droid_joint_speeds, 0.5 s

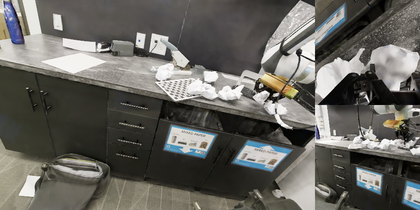R joints -20 20 -10 -118 9 162 18, 598 -341 76, 34 -19 -92, 79 60 16, 43. Camera 35 370 368, 81 -25 -53, -18 -97 19

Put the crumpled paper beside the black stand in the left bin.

[-0.01, 0.00, 0.01, 0.00, -0.01, 0.00, 0.01, 0.96]
